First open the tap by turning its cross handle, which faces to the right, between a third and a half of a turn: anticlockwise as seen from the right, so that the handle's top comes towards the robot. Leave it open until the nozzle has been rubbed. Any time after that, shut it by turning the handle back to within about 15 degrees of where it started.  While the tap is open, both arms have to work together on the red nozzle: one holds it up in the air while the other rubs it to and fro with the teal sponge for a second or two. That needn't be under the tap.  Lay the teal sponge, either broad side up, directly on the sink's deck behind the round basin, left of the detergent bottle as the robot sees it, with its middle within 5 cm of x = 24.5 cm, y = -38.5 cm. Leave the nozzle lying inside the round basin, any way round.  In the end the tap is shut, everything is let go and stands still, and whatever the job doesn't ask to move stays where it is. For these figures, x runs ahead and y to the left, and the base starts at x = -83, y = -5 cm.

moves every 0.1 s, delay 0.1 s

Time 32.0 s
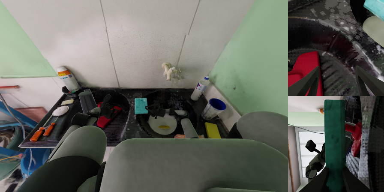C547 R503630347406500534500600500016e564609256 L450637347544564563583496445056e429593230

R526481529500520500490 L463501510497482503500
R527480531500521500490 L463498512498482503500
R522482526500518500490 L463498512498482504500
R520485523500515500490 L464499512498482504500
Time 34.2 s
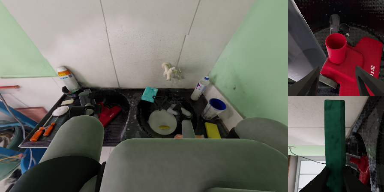C547 R516620362424499565499600500016e554611251 L414644355493576565600506504056e436599244

L498511523499497499500
L497506519
L497509515
L499512512
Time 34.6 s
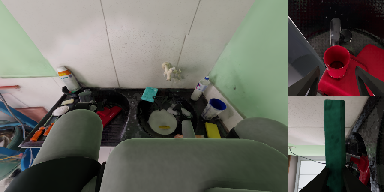C547 R516620362424499565499600500016e554611251 L413649362492576564600504507056e437599252

L500507508
L499504508
L499505507
L500506506
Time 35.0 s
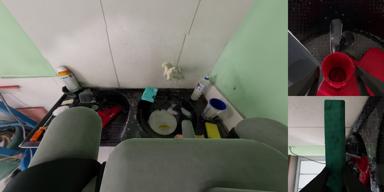C547 R516620362424499565499600500016e554611251 L413652366492576564600505507056e438598256

L500505505
L500505506
L500505506
L501504505
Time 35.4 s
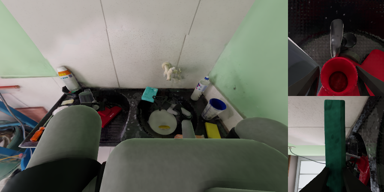C547 R516620362424499565499600500016e554611251 L413655367491576564600505507056e438598258

L501501503500501500460
L501500501500501500460
L501500500500501500460
L501500500500501500462
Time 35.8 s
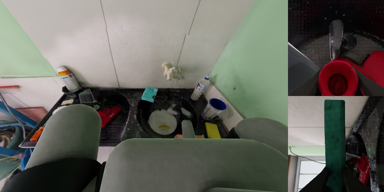C547 R516620362424499565499600500016e554611251 L413655368492576564600505507039e438598259

L501500500500501499462
L501500500500501499462
hold
hold
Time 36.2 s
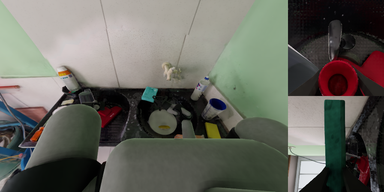C547 R516620362424499565499600500016e554611251 L413655368493576564600504506039e438598259

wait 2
L500491499
L501483499
L503474499
L501470498
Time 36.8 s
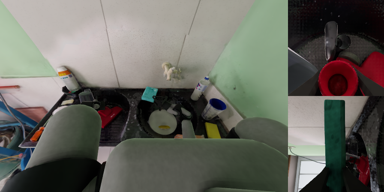C547 R516620362424499565499600500016e554611251 L415652368495577564600503505039e438598258

L504468497
L508469495501499500490
L515468494502499499490
L517468492
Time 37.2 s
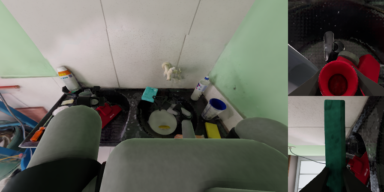C547 R516620362424499565499600500016e554611251 L418640367494576565600503505039e438598257

L524468493503498498490
L525467494504498498490
L526467496505498497490
L528467499505498496490
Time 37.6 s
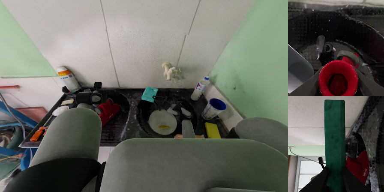C547 R516620362424499565499600500016e554611251 L428628365495574567600501506039e442601255

L526462505507498496490
L526457511508498495490
L526453516509498495490
L528452517509498495490
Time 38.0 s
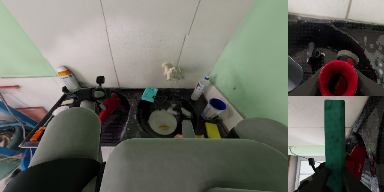C547 R516620362424499565499600500016e554611251 L438614366497569573599494509039e451604259

L536462516508499496490
L542470516506499496490
L545481514505499497490
L545485513505498498490
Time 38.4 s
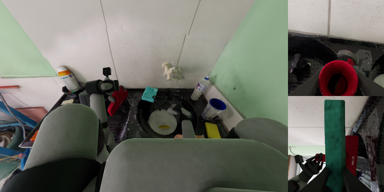C547 R516620362424499565499600500016e554611251 L454603373500563578599488510039e462605267

L546489512505499497490e544501508
L545492511504498497490e546499507
R492499503 L543491509504498496490
R483500506 L540493509503499497490
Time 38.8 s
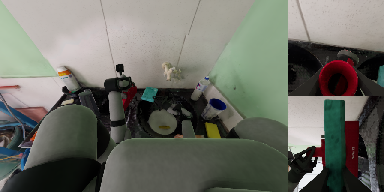C547 R516620363424499565499600500016e553611251 L474599378502558581598485509039e477605270

R477500507 L526494507502498498490
R477499508 L521494506e525495502
R480498508 L508495503e520496500
R481498508 L504496501
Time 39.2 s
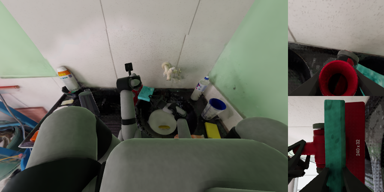C547 R509620365424500565500600500016e551610253 L484598380501557582598483510039e486604271

R488498505 L500497500
R494496502 L501496500
R496496501 L502496500
R496496501 L502497500
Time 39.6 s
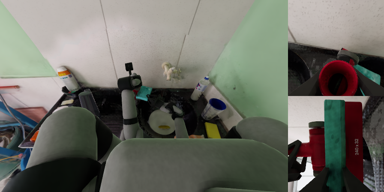C547 R506621366425500566500600499016e549610254 L484598380500556583598483511039e488604271

R496496501 L502497500
R496496501 L502498500
R496497500 L502499500
R496498500
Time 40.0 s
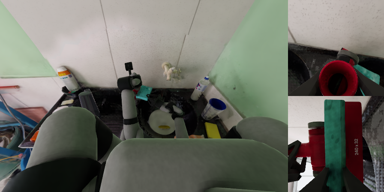C547 R506620367425500566500600500016e550610255 L484597380500556583598483511039e488604271

R496498500
R501497514 L502500500
R507496527
R509492524 L502499500
R502490505
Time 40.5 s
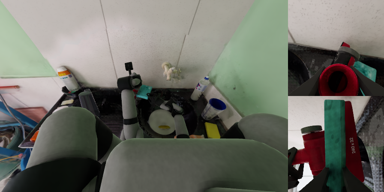C547 R507622372424501565501600499016e550609259 L484597380501556583598482511039e488604271

R495495490
R490499476
R492502480e499504480 Le500500499
R489504474
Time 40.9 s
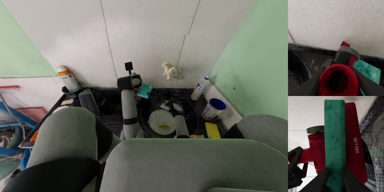C547 R507620370425499566500600501016e550610257 L484597380501556583598482511039e488604271

R491502475
R490503475
R491503480
R500500502
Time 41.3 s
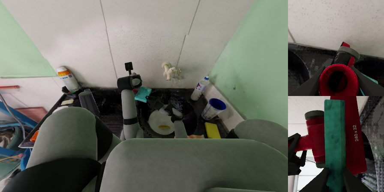C547 R504620362425499566499600501016e549611250 L484597380501556583598482511039e488604271

R507499522
R507497522
R508490525
R508493529
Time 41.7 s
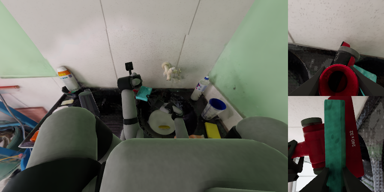C547 R506622367424501565501600499016e550610255 L485597380501556583598482510039e488604271

R508491524
R501489505
R495494490
R490498476
